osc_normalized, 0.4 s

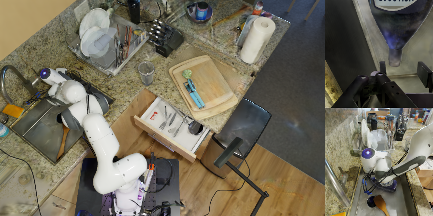R 646 418 -55, 27 -12 -96, -59 77 -26, 52. Camera -275 -184 1482, 45 0 -89, 0 -100 1

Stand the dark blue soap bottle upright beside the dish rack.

[-0.001, 0.002, -0.016, 0.000, 0.000, 0.000, -0.18]
